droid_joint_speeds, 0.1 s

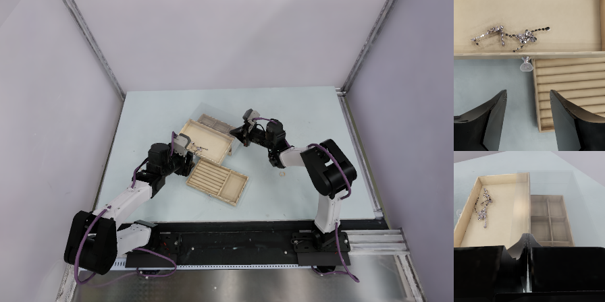R joints 27 109 51 55 -34 -3, 402 4 150, 49 87 -5, 87 -49 3, 0. L joints -17 66 28 3 12 7, 299 186 103, 72 -43 -55, -50 -86 2, 52. Camera -177 4 972, 51 2 -86, -1 -100 -3

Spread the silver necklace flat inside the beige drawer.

[0.03, -0.01, -0.02, 0.02, 0.09, -0.04, 1.00, 0.05, -0.01, -0.01, 0.03, 0.08, 0.04, 0.40]
